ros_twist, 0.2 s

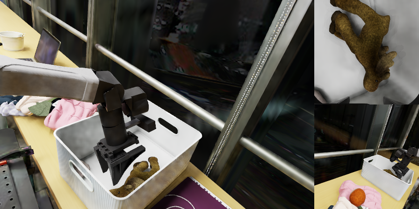R 503 -85 101, 20 -27 -94, 0 -96 28, 62. Camera 310 -412 551, 59 64 -48, 79 -57 21

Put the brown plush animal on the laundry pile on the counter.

twist: {linear: {x: 0.005, y: -0.039, z: -0.122}, angular: {x: -0.02, y: 0.13, z: 0.01}}
gripper: {position: 0.062}
